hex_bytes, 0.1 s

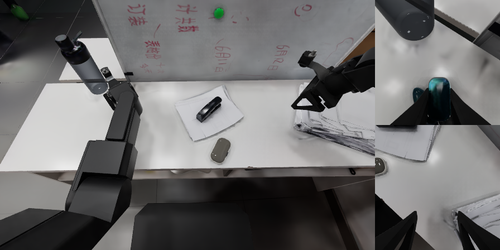R 329 386 304, -25 94 24, 69 0 72, 55. L -269 530 429, -39 77 51, 79 -1 61, 27. Base. Camera 557, 0 87 50, 100 0 0

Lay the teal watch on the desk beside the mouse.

8008008008008008006FA800800800800800800FFF800800800
